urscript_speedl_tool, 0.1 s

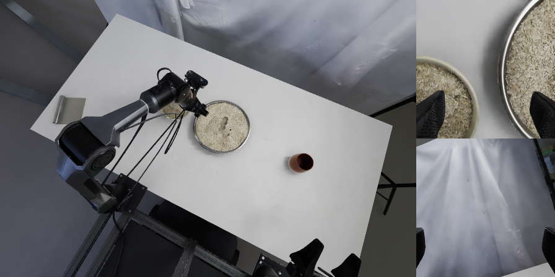R 277 466 -132, 45 -35 82, 88 32 -35, 100. L -58 683 317, 15 97 20, 80 1 -60, 69. Camera 786, 0 96 26, 100 0 0

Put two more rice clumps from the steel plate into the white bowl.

speedl(in_tool([0.000, 0.000, 0.000, 0.00, 0.00, 0.00]), a=5) # right
rq_move(0) # right
speedl(in_tool([0.056, 0.268, 0.009, -0.08, -0.10, 0.37]), a=5) # left
rq_move(79) # left
